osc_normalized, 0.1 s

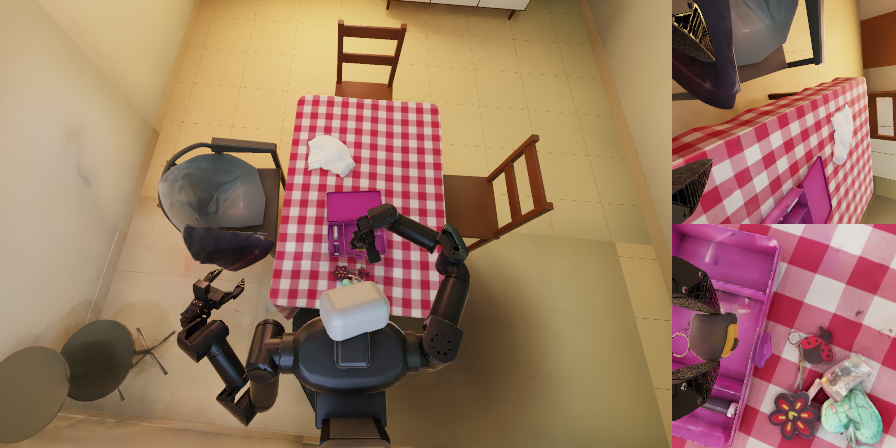R 411 -85 99, -1 0 -100, -28 96 0, 47. L 273 442 204, 75 -32 -57, -38 -92 1, 92. Camera 74 45 1368, 33 -1 -94, -1 -100 1

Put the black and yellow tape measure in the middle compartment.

[0.134, -0.011, -0.025, 0.002, 0.006, -0.146, 0.40, 0.000, 0.000, 0.000, 0.000, 0.000, 0.000, -1.00]
